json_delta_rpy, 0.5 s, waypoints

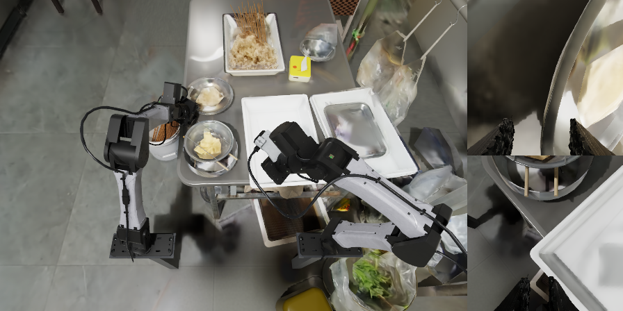R 182 -86 237, 35 41 -84, 77 -64 1, 15. L 527 163 29, 54 -40 -75, 62 -42 66, 39. Camera -164 10 952, 47 0 -88, 0 -100 0

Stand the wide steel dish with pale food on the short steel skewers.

{"right": {"position": {"x": 0.4, "y": 0.7, "z": -0.1}, "rotation": {"roll": 0.0, "pitch": 0.1, "yaw": -0.1}, "grip": 0.17}, "left": {"position": {"x": 3.2, "y": 2.1, "z": 3.0}, "rotation": {"roll": 0.9, "pitch": -0.8, "yaw": 0.7}, "grip": 0.41}}
